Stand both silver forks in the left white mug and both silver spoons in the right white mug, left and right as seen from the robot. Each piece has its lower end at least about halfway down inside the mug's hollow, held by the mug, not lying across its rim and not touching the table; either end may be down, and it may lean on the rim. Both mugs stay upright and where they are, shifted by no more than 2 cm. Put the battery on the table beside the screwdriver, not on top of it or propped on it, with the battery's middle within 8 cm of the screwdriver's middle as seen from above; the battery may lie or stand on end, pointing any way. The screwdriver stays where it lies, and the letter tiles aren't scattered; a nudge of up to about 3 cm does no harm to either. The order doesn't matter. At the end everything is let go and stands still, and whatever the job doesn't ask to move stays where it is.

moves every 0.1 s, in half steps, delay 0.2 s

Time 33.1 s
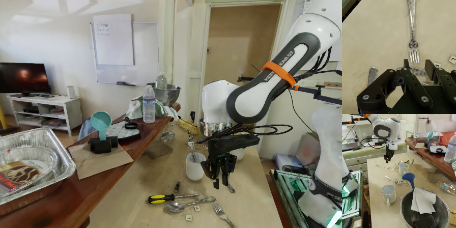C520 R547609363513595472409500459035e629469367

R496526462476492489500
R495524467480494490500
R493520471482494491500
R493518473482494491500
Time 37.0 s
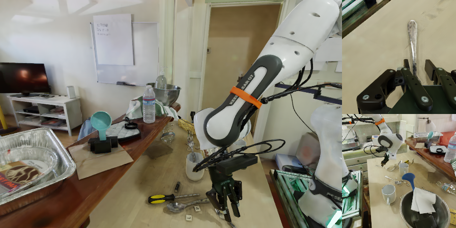C520 R554623346526582450411500454035e609475363

R503528497
R502524499
R499520502
R499516502
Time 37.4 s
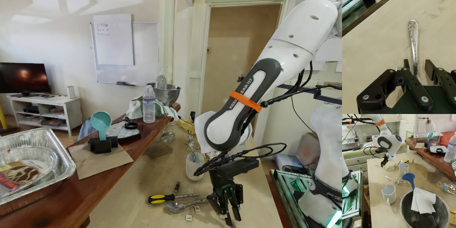C520 R554626345526582450411500454035e608476362

R499516502
R499516502
R501514502
R501510502
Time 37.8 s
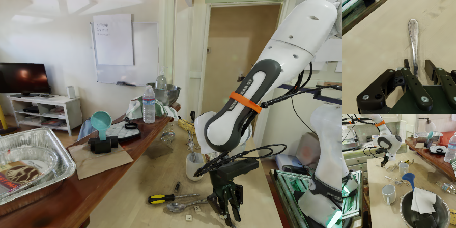C520 R554626345526583450411500454035e607476362

R499506502
R499500502
hold
R499498502
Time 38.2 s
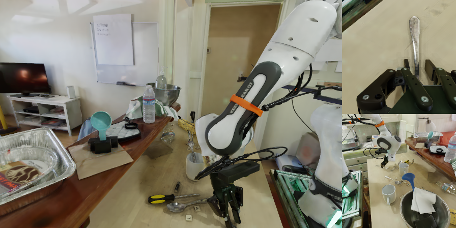C520 R555628344526584452412500453035e606476361

R499496502
hold
hold
hold
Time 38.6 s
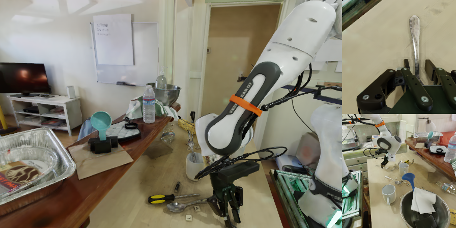C520 R554628345525584451411500453035e606476362

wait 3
R500496500500500500464
R500496500500500500464
R500496500500500500466
R500496500500500500477
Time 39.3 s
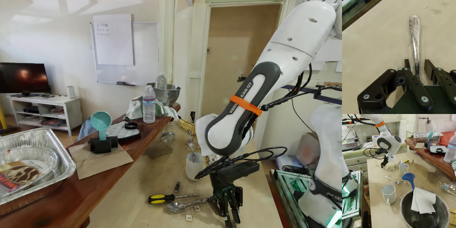C520 R554628345525584451412500453028e606476362

R500496500500500500487
R500498500500500500492
R498486508502500501493
R494476515504500501493
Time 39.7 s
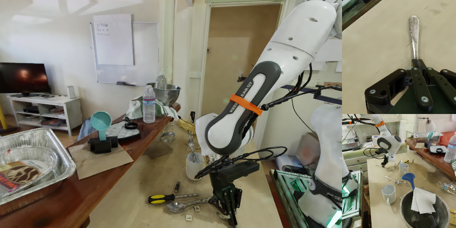C520 R554628345525584451412499453007e607476362

R487446534515504506493
R479420552526508509493
R474400565535512516493
R473388569540514519493
R476386572544516522493
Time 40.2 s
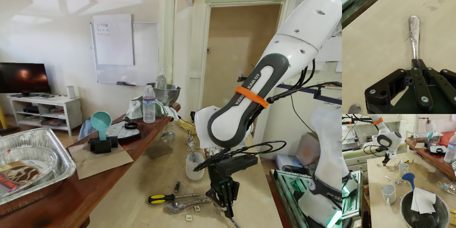C520 R551622350522588458412500453007e613474363

R477388575546516523493
R476394578546516523493
R474398578546516521493
R471406581546516521493
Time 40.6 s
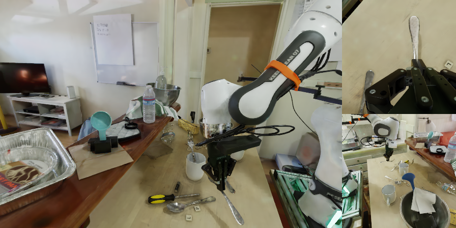C520 R545605361511597477409501458007e632469367

R471410583547516519493
R471416590545516517493
R468420595546516515493
R468430593542514512493
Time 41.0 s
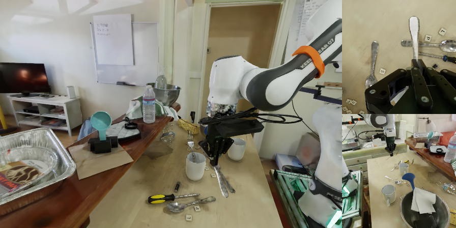C520 R540590374499600501407499464007e646468367

R469440591541514509493
R472454577535512508493
R473464575533510507493
R472472571532510505493
